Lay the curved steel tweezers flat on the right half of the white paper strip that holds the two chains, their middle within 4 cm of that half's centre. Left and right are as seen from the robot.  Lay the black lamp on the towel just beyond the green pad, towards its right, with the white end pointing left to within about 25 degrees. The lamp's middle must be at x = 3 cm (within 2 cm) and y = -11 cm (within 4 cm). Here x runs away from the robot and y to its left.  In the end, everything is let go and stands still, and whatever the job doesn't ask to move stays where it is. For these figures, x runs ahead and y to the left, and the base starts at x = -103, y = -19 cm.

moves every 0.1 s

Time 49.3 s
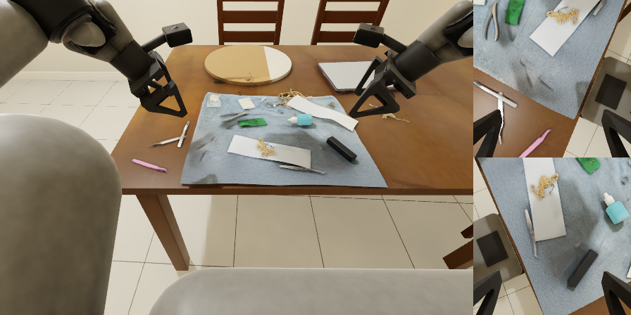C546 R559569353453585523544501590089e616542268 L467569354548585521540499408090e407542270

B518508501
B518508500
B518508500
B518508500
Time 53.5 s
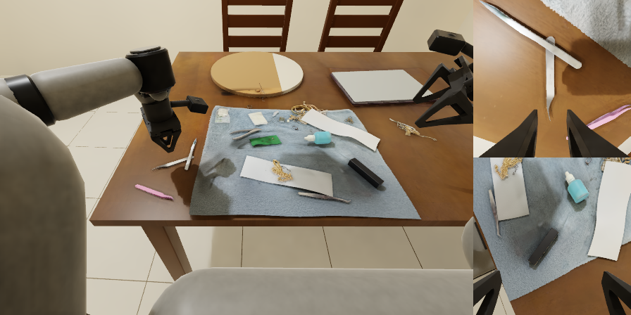C546 R596569346453585522544501590089e628548251 L462602355500600499546499411026e426535284

L500508502
L500508502
L501506503e502499502
L501502503e502497502
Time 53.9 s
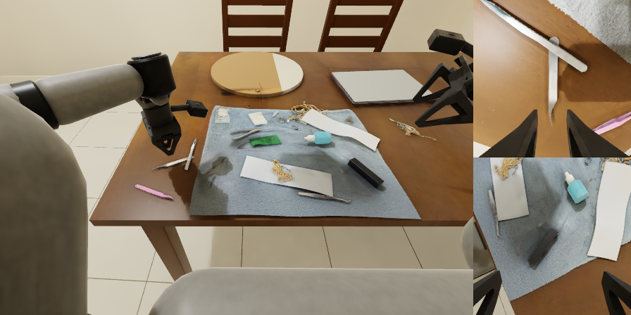C546 R596569346453585522544501590089e628547251 L462605355500600499547500412026e427536284

L502500501
L503499501
L503500501
L503500501
L502500501
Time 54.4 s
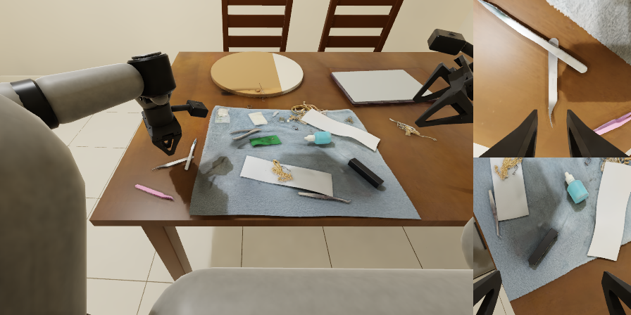C546 R596569346453585522544501590089e628547251 L462605355500600500546500411026e427536284

hold
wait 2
L500511500
L501521499
L501525498
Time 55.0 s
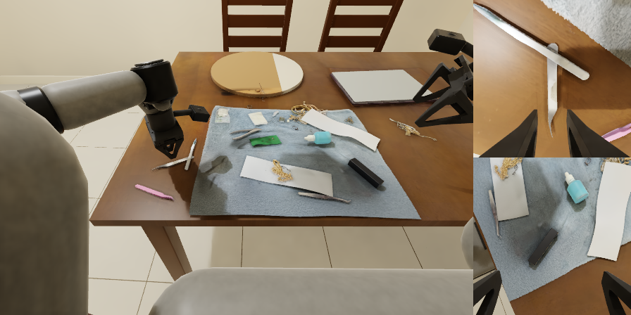C546 R596569346453585522544501590089e628547251 L463610355500600500546500411026e427538284

L499521499
L498514501
L498510502
L499508502
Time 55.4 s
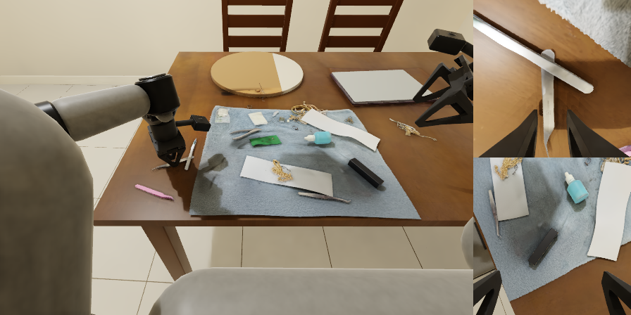C546 R596569346453585522544501590089e628547251 L463616354500600499546499411026e427542285

L499506502
L498504502
L498503502
L498501502500499500474
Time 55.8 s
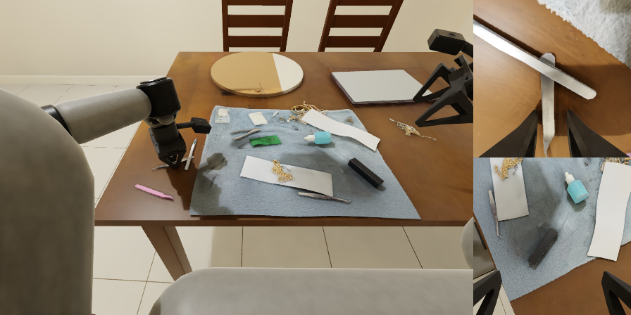C546 R596569346453585522544501590089e628547251 L463617355500600499546499411019e427543285

L498501502500499500474
L499501501500500500488
L499501500500500500492
L499501500500500500492
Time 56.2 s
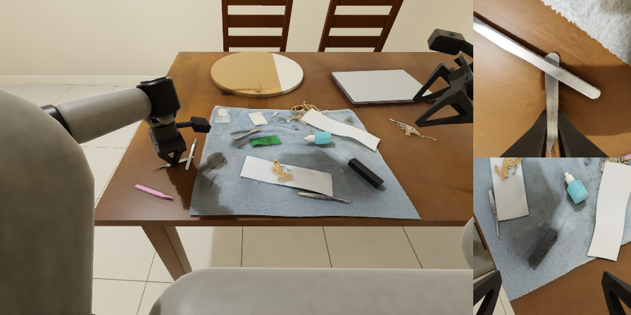C546 R596569346453585522544501590089e628547251 L463617355501600500546499411009e428543285

L499501500500500500492
L498496499496500506492
L498490499493500512492
L499487499491499516492
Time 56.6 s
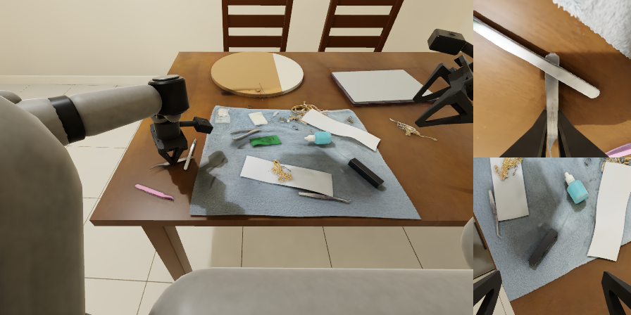C546 R596569346453585522544501590089e628547251 L462616355490599493546499411009e432539289

L500485500492499516492
L500485501493500516492
L500485501493500515492e537472520
L499486501494500514492e536474516
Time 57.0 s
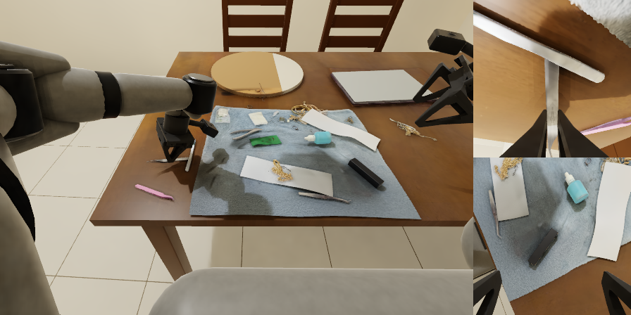C546 R596569346453585522544501590089e628547251 L461612354468593482546498411009e445530297

L499487501495500512492
L499489500497500508492
L497490499498500506492
L493483498501499500492e500480494
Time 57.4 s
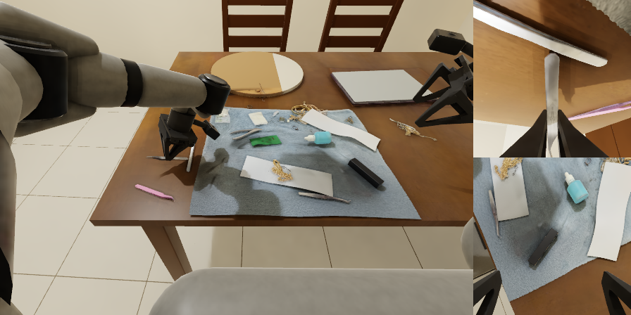C546 R596569346453585522544501590089e628547251 L460610353460589477546498411009e452525299

L491476497504499494492e486475485
L493478500505500495492
L493489502503499499492
L499498500
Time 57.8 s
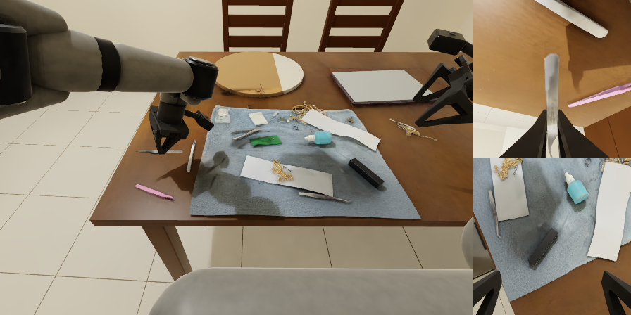C546 R596569346453585522544501590089e628547251 L458604353464591481546499411009e449520296

hold
hold
hold
L515497498501501498492
L530495496502502496492
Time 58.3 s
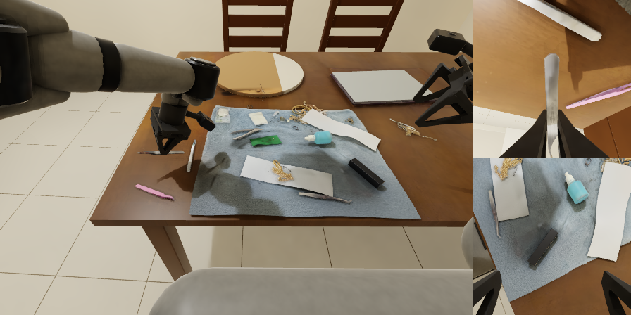C546 R596569346453585522544501590089e628547251 L461604352465592481546499411009e449520296

L527496497502502497492
L526496498502503497492
L528495496502502497492
L536494495502503496492e509496504
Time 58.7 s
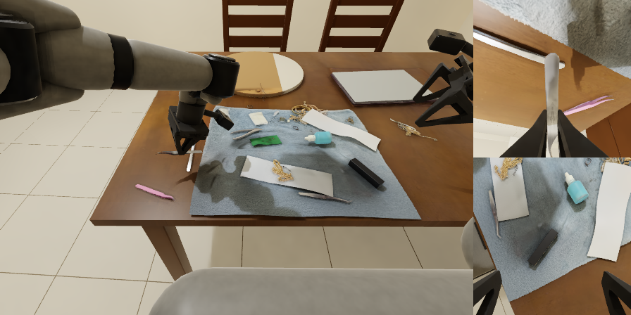C546 R596569346453585522544501590089e628547251 L472603350469594484542499409009e451520297

L538496495502503496492
L538496496502504496492
L538496497503504495492
L537500494502503495492
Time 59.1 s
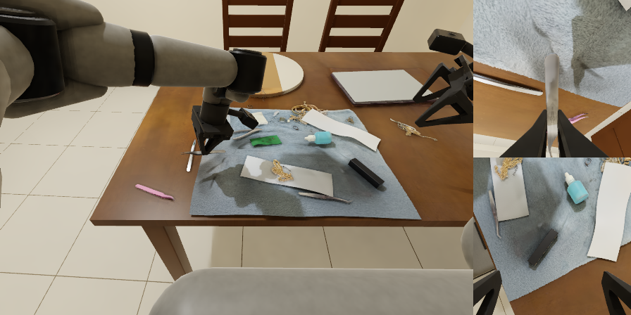C546 R596569346453585522544501590089e628547251 L487601349474596489537500407009e454521300

L537501493501503496492
L537500493501503496492e515504508
L539499494502503495492
L539498495502503496492
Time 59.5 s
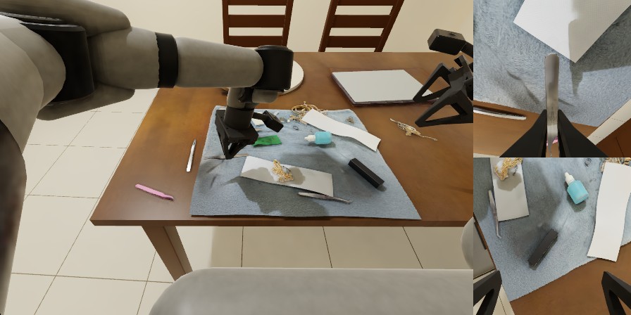C546 R596569346453585522544501590089e628547251 L502601346479598492533499406009e459523303

L537499496502504496492
L539500493501504495492
L537499495501502496492
L536499495501502496492
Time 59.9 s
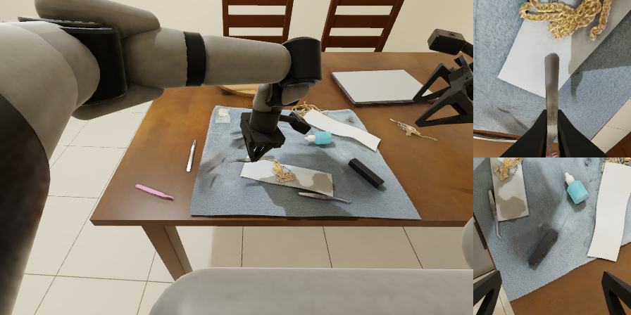C546 R596569346453585522544501590089e628547251 L517602344485599494528499404009e466525305

L537498495502503496492
L537498496502503495492
L536500494501503496492
L536500494500503496492
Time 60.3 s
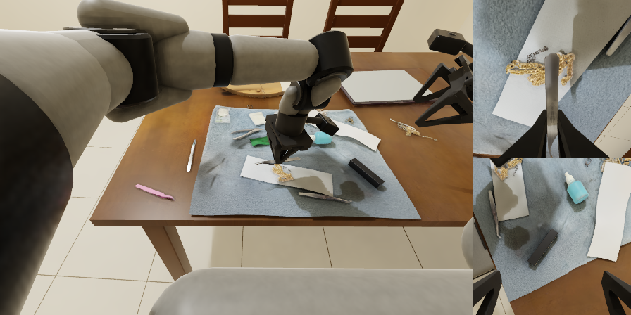C546 R596569346453585522544501590089e628547251 L531601342491600497524499403009e473528307

L538499494500504496492
L537499495501503496492
L537502495502503495492
L535505494501503495492
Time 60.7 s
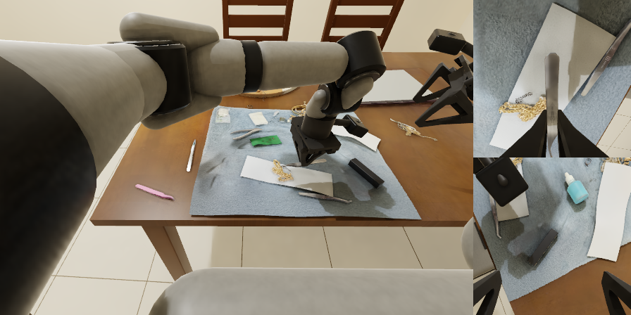C546 R596569346453585522544501590089e628547251 L546602340498600499519499402009e481531308

L531507493500503497492e522498499
L519504497e516489498
L509508500
L505512502501501499492
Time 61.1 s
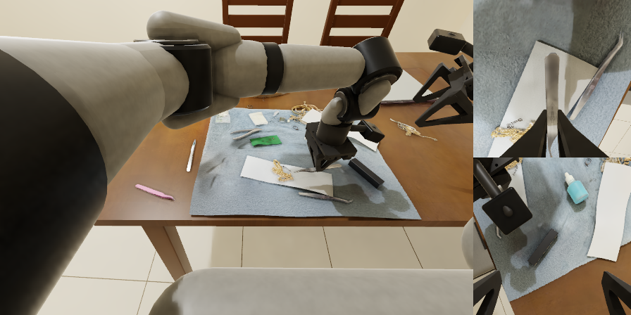C546 R596569346453585522544501590089e628547251 L553604338500600499517499401009e487530308

L503517500
L503512500e506495498
L502509501e506490497
L500506502
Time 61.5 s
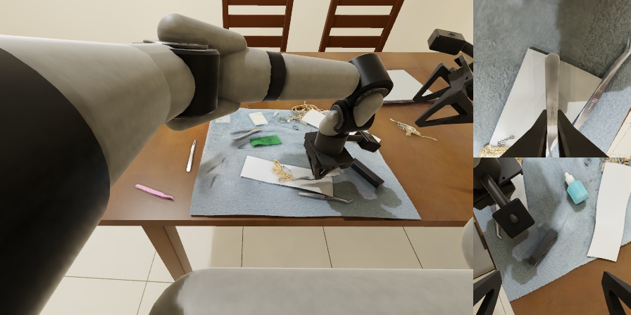C546 R596569346453585522544501590089e628547251 L553610338501600498517498401009e489531307

L500505503
L499506500
L500507501e504493498
L500508501e506491497
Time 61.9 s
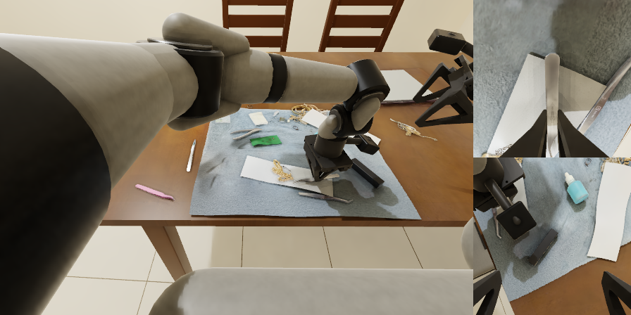C546 R596569346453585522544501590089e628547251 L553613337501600498517498401009e490530307

L499504502
L501500502
L500502500
L500502500501500500514
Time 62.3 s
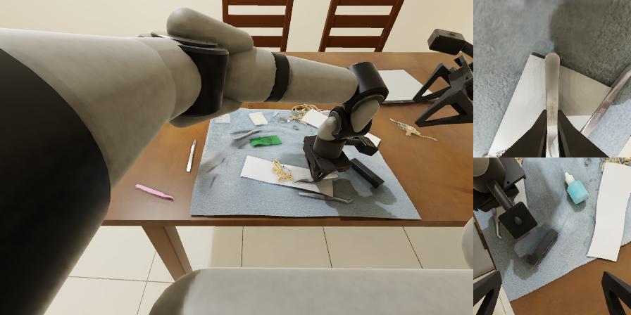C546 R596569346453585522544501590089e628547251 L554613338501600499517499401009e491529307

L500501500500500500513e503494498
L500501499500500500511e503493498
L499499502
L500498502
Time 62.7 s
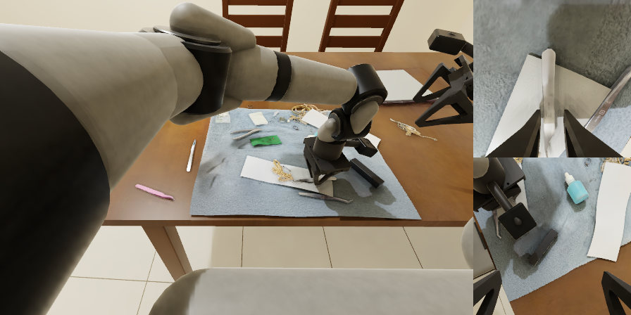C546 R596569346453585522544501590089e628547251 L553614338501600499517499401020e491528306

hold
hold
hold
hold
hold
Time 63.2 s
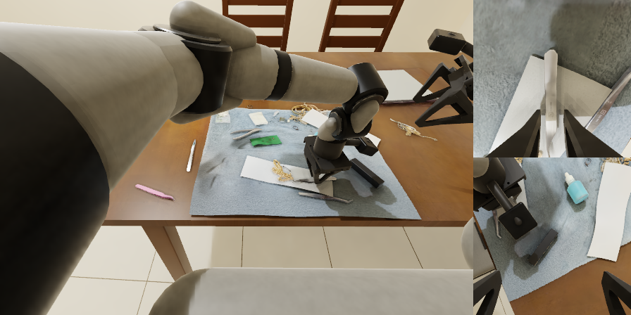C546 R596569346453585522544501590089e628547251 L554613338501600499517499401020e491527306

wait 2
R497506499498506495493 L500489499
R495511498495512490493 L500478499
R491513497494512489487 L498466500
R492509498494511490492 L496461502
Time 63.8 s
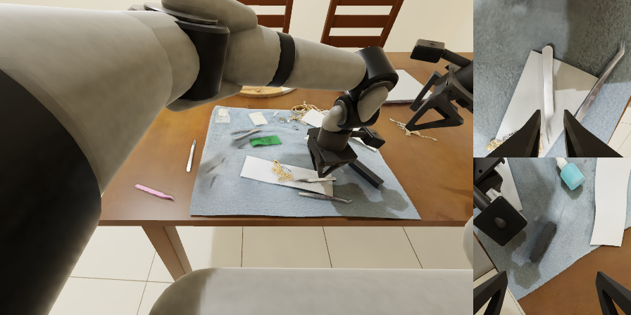C546 R594574346465591523558501582076e628540253 L554605338501600499516499401020e490522305

R494507499495509492495 L494465503500499500500
R495504499496508492492 L484470504500498497500e483472492
R496504499496510492492 L475474504500497496500e471473491
R497506498494510491495 L468474509502496496500
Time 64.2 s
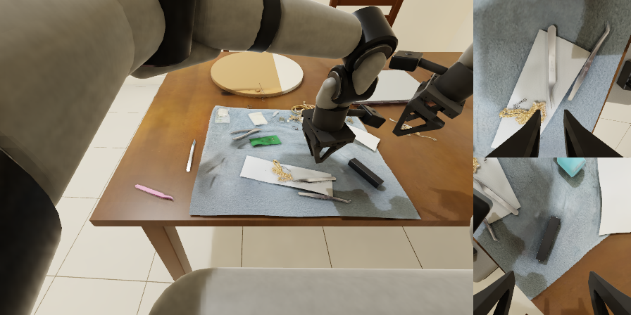C546 R591577345476595520568502573065e625524258 L548594339505600499518499402020e483512302

R499506500494510491492e483465518 L465480510502496494500
R498510499494510492492e484480520 L466485508502496493500
R498517495492510493495 L463486510502495493500
R501514495493506495500 L477490507501497496500
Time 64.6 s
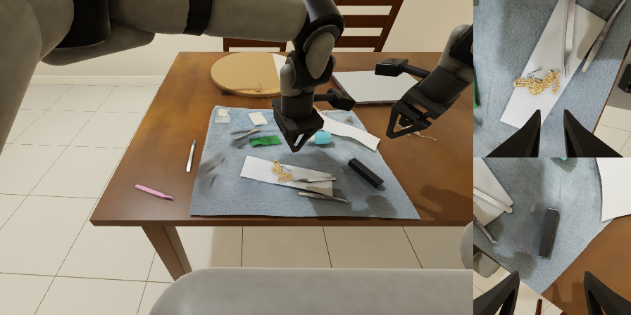C546 R589580344488598514577501564057e619513265 L535589342513599502523499403020e468508299

R499509498495506495492 L477491506501497496500
R497510499494509495492 L473490505502498494500
R496516497492510493495 L462487509502496493500
R499512497494506495500 L471492509502496497500
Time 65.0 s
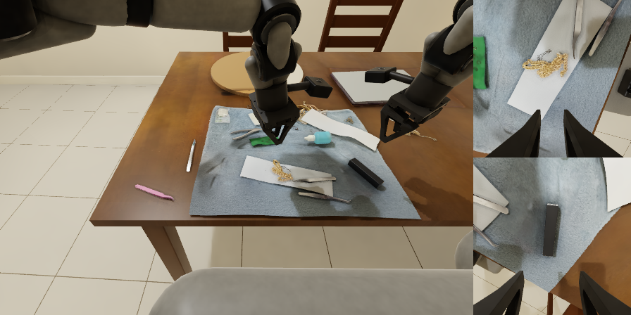C546 R588584344495600507584500555049e614509272 L525585344521598504526498403020e457505294

R499516497495505496493 L474493507502497497500
R498522498495507496493e485493517 L473492504502499495500
R497530497493508495500e480493523 L462489507502497494500
R499519498495504497500 L471492508502496497500
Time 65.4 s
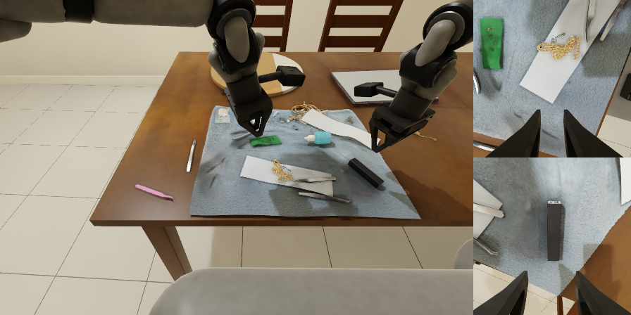C546 R586592343500600501588500547041e609508278 L514582346527596507529498404020e448504287

R501517500 L474493506502497497500
R501521500 L473491504502498495500
R501527499 L461489507502496494500e472501476
R502518498 L471493507502497497500e481503484
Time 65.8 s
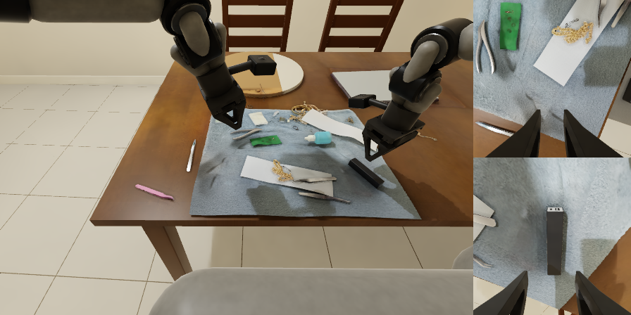C546 R586600344499600500588501547041e608510280 L503578349532594510533499405020e440503280

R502507499 L476493505502498496500
L476492503502499494500
L462489507502496494500
L471493506501496497500
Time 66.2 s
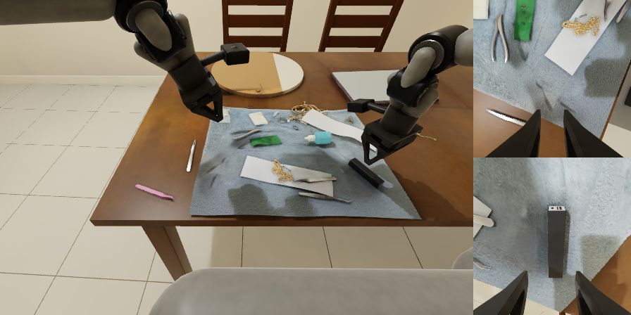C546 R587601343499600499588501547041e608511281 L493575350539591513535499406020e434503273

L474494505501497497500
L475493505502498496500
L470493506502497496500
L472494505502497497500
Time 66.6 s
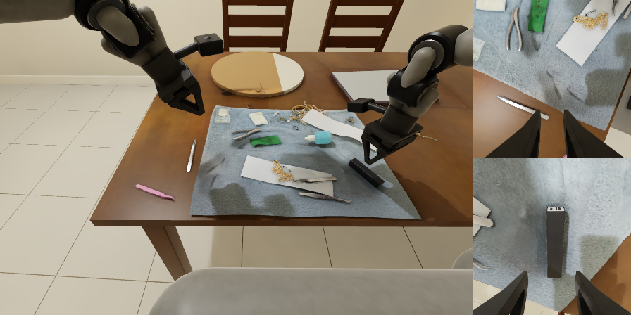C546 R587601343500600499588500547041e608511281 L485572352544588516537499407020e430503268

L484497503
L487497503501499498500
L488498503
L485498503501498499500
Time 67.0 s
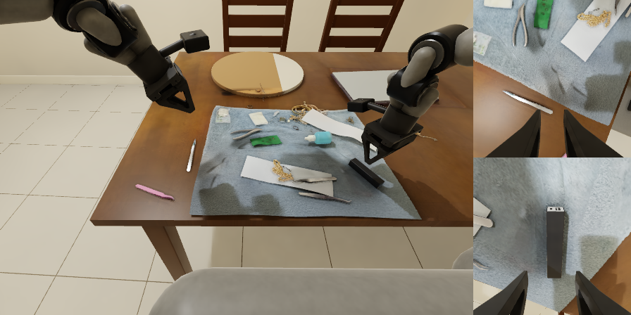C546 R587601343500600500588500547041e608511281 L480571353546587517538499407020e429503265

L487497503
L490497502501499499500
L491497503501499498500
L490497503
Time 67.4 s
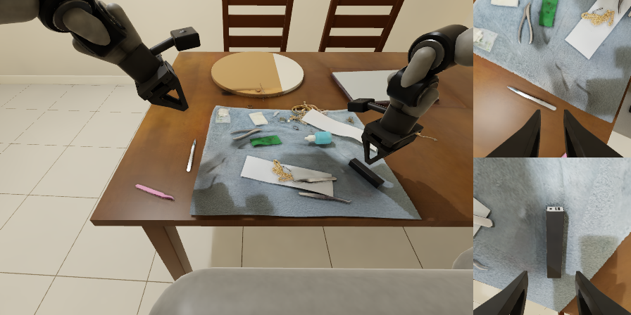C546 R587601343500600500588500547041e608511281 L477570354548586519539499408020e428503264

L490497503
L494497502
L496498502
L498498501
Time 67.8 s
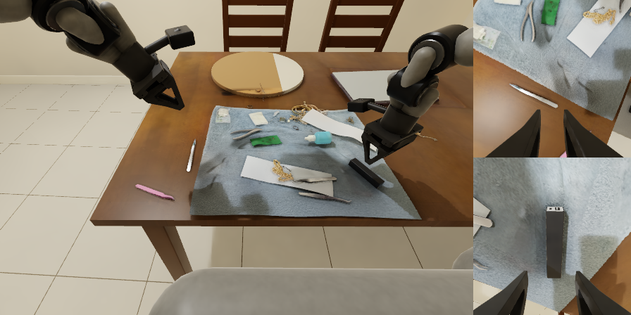C546 R587601343500600500588500547041e608511281 L475570354548586519539498408020e428503263

L498498502
L498498502
L498498502
hold
hold
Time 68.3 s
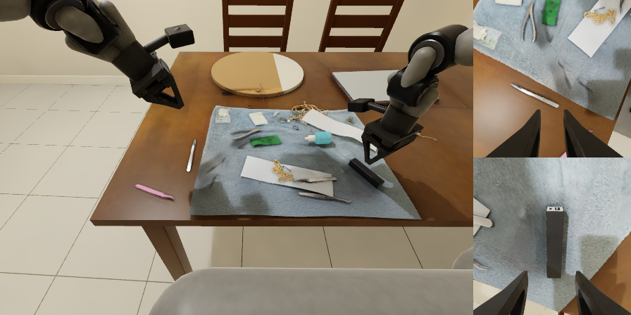C546 R587601343500600500588500547041e608511281 L475569354548586519539499408020e428503263

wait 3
R499512502
R499524504500501500500
R499529500
R499526497
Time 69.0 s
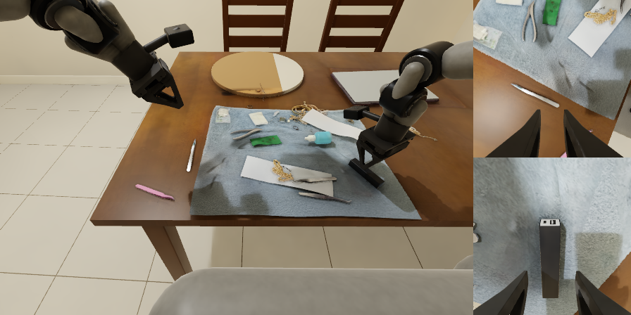C546 R587608345500600501589499546041e607514284 L475569354548586519539499408020e428503263

R499518498
R499514499
R499511498
R500509498
